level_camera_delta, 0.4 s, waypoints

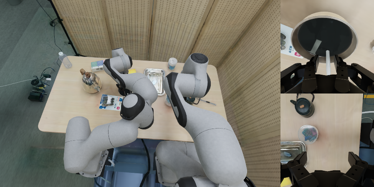R 250 790 402, 1 100 -1, -10 0 -99, 85. L -77 1020 544, 18 83 -53, 93 2 35, 34. Camera 1092, 2 89 46, 100 -2 0

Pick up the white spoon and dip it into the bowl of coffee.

L498412499500500501503
